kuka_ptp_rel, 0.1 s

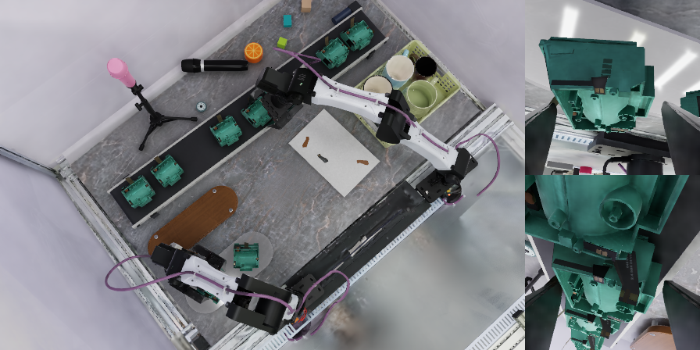R joints 31 149 142 -64 3 114, 494 22 76, 30 15 -94, -94 -9 -32, 82. L joints 30 101 61 -57 -7 7, 191 443 43, -16 5 -99, 36 -93 -10, 82. Camera 138 300 1402, 15 -12 -98, -62 -78 0

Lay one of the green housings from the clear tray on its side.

R: PTP_REL {A1 0.01, A2 0.07, A3 0.12, A4 -0.05, A5 0.00, A6 0.01}
R: GRIP(82.8)
L: PTP_REL {A1 0.01, A2 0.10, A3 0.08, A4 0.02, A5 -0.01, A6 0.01}
L: GRIP(83.1)
